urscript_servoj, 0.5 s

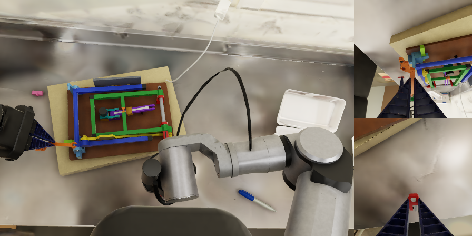R joints -76 -43 82 -124 -70 81 18, 213 -71 33, 0 -1 -100, -15 -99 1, 18. L joints -24 73 -12 -106 106 83 -20, 313 227 144, -5 -51 -86, 99 -11 1, 8. Camera 142 10 878, 32 -13 -94, 1 -99 14
servoj([-1.3275, -0.7560, 1.4227, -2.1625, -1.2279, 1.4083, 0.3133]) # right
rq_move(211) # right
servoj([-0.4157, 1.2746, -0.2110, -1.8462, 1.8445, 1.4516, -0.3536]) # left
rq_move(236) # left

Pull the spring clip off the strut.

servoj([-1.2469, -0.9778, 1.3935, -2.2366, -1.2207, 1.3474, 0.3972]) # right
rq_move(255) # right
servoj([-0.6030, 1.1349, -0.2704, -1.6891, 1.9042, 1.4528, -0.5147]) # left
rq_move(255) # left
